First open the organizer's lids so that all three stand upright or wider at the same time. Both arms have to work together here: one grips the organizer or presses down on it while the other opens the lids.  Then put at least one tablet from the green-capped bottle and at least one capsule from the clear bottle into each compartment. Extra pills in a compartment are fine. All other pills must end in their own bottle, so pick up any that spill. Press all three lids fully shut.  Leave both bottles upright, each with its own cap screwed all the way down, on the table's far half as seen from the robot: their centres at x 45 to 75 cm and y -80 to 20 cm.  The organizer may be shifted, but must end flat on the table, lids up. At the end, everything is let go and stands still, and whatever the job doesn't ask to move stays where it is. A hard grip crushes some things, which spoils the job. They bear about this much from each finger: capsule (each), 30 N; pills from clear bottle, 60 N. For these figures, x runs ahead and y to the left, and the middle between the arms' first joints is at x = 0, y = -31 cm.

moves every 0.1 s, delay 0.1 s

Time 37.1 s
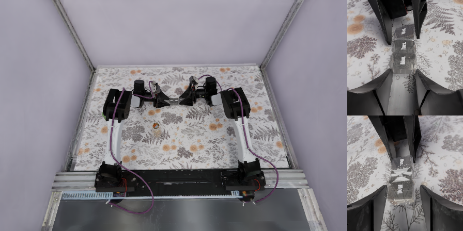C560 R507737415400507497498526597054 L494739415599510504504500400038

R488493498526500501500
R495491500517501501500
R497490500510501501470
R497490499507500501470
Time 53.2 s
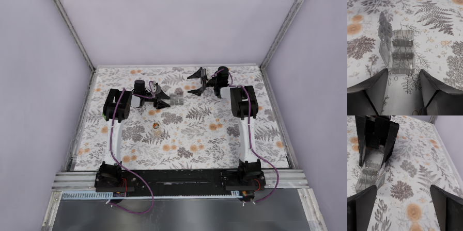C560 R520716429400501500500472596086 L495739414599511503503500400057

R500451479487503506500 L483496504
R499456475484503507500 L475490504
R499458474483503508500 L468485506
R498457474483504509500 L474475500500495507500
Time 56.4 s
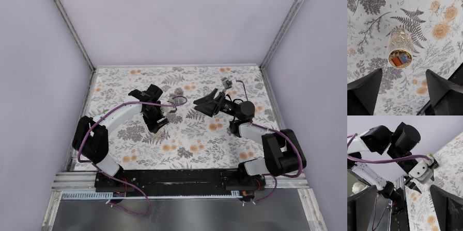C560 R522670363407475527504566575086 L475716360528596509539497408071

R499503501496503503500 L512488512509499494500
R500502501497503503500 L511488513509499494500
R500501500497503503500 L511487513508499494500
R499501500498502502500 L511487513508498493500
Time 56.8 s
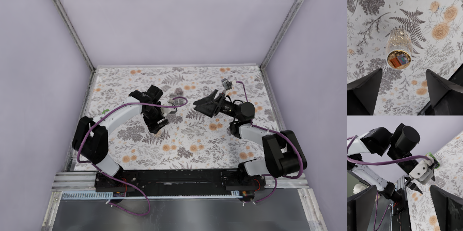C560 R522670363407475528504568573086 L475717360528595509539497408071

R499499500499502502500 L510488512507499494500
R500498501 L508491510506499495500
L506495506503500497500
L504498503
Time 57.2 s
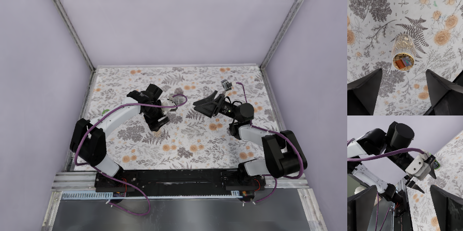C560 R522671363408475531505570572086 L477714363532593516540501408071

L502500501
hold
hold
hold
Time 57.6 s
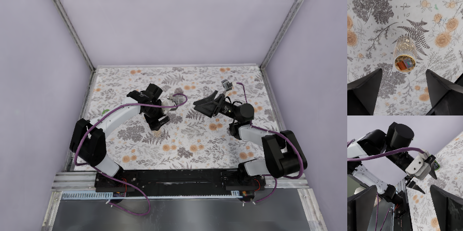C560 R522670363408474531505569572086 L478714363533593517540502409071

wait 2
L501506499
L501511499
L500515499
L499516498
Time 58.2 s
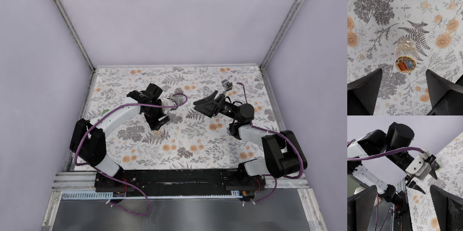C560 R522670363408474531505569572086 L478714364534592518540503409071

L498517496
L499517497
L498518497
L498518496
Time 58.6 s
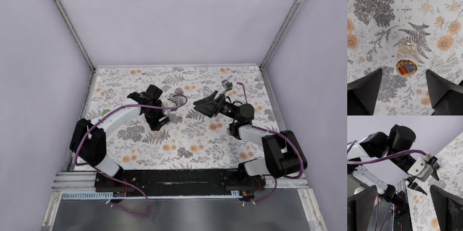C560 R522670363408474531505569572086 L478716364534592518540503409071

L498518496
L498518496
L498516496
L497514496497500502500
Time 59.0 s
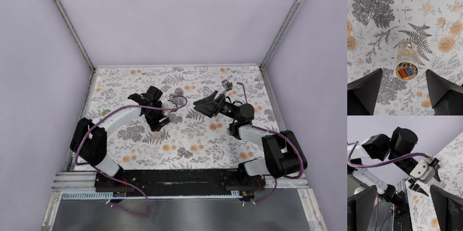C560 R522670363408474531505569572086 L478718364534592518540503409071

L497512495497500502500
L497511495497500502500
L497511495
L497511495497500502500
L497510495
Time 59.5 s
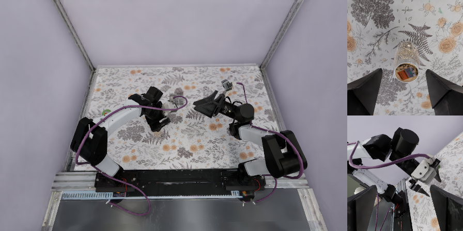C560 R522670363408474530504569572086 L478719364534592518540503409071

L498507496
L499502499
L500500500
hold
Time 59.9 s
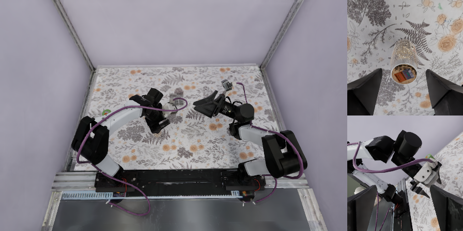C560 R522670363408474530504569572086 L478721363533593516540501408071

hold
L500500500500500500460
L500500500500500499460
L500500500500500499460
L500500500500500500462
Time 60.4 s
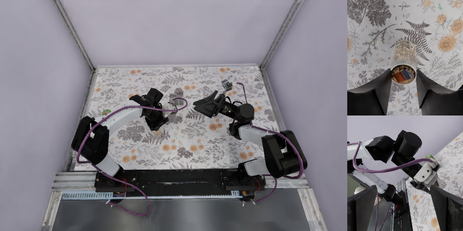C560 R522670363408474530504569572086 L478721363533593516540501408039

L500500500500500500462
L500500500500500500462
L500492500
L500485500
L501467501499499496490
L503448503497498493490
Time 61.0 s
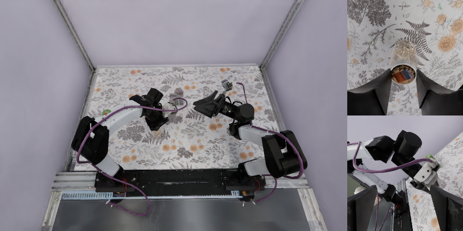C560 R522670363408474530504569572086 L478721363533593515540501408039

L506441505494497486490
L506443504491495481490
L503453499487494479490
L505457494484495477490
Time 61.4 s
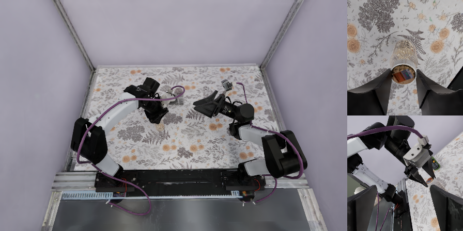C560 R522670363408474530504569572086 L480707366544589514543493410039

L511455495484496475490
L514455497484497474490
L515456498484497474490
L516457498483497474490
